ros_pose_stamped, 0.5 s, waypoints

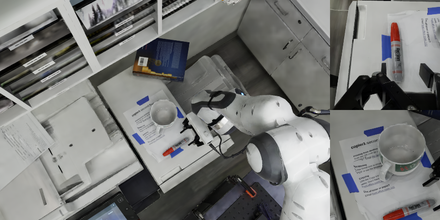R 467 -85 54, 12 62 -78, 98 -18 1, 58. Camera 367 139 1391, 19 -17 -97, -67 -74 0
pose: {position: {x: 0.4675, y: -0.0850, z: 0.0537}, orientation: {x: -0.722, y: -0.607, z: -0.259, w: 0.210}}
gripper: {position: 0.0584}

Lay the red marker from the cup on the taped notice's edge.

pose: {position: {x: 0.4492, y: -0.0999, z: 0.1344}, orientation: {x: -0.718, y: -0.610, z: -0.255, w: 0.216}}
gripper: {position: 0.0878}
